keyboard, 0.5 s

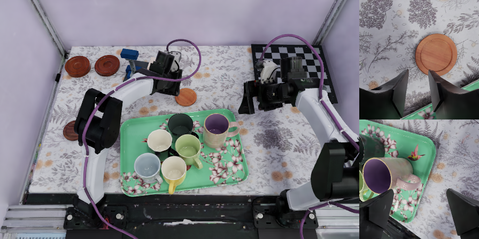R 219 787 510, -51 75 43, 85 35 40, 89. L -48 886 661, 29 76 57, 94 -11 -33, 32. Camera 948, -2 86 51, 100 3 0

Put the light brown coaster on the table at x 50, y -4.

L> d10 f31 w17
